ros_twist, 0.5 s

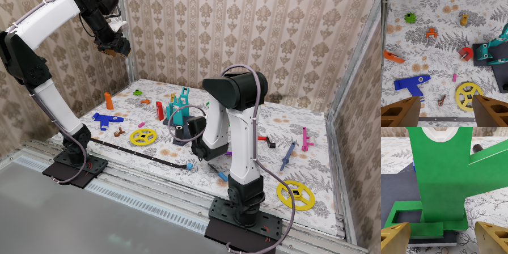R 302 -114 52, 94 2 -34, 2 -100 0, 62. L 283 272 331, 54 0 -84, 2 -100 1, 51. Camera -405 -304 598, 76 31 -58, 38 -92 0

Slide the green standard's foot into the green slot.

right_twist: {linear: {x: 0.019, y: -0.001, z: -0.008}, angular: {x: 0.02, y: 0.00, z: -0.02}}
right_gripper: {position: 0.064}
left_twist: {linear: {x: 0.000, y: 0.000, z: 0.000}, angular: {x: 0.00, y: 0.00, z: 0.00}}
left_gripper: {position: 0.049}
